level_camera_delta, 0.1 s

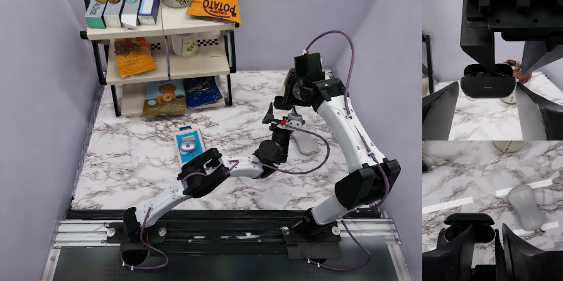R 291 701 580, 11 71 70, 99 1 -16, 34. L 259 726 561, 17 -39 91, 98 1 -17, 69. Camera 959, 1 86 50, 100 -1 0

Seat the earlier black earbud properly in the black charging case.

R506497503501501498499 L500500500500500500459
